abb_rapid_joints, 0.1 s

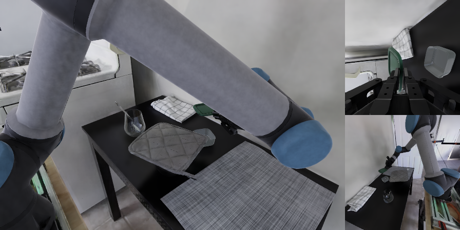R joints -221 -58 91 -80 -36 -49, 617 -96 169, 23 88 -42, -12 -41 -91, 7. Camera 114 -427 527, 56 64 -53, 76 -65 1
MoveAbsJ [-221.2,-57.6,91.4,-80.3,-35.7,-49.2], vmax, fine, tool0;
g_MoveTo 7.1;

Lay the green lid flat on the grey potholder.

MoveAbsJ [-221.2,-60.7,89.0,-75.1,-35.6,-49.2], vmax, fine, tool0;
g_MoveTo 0.0;
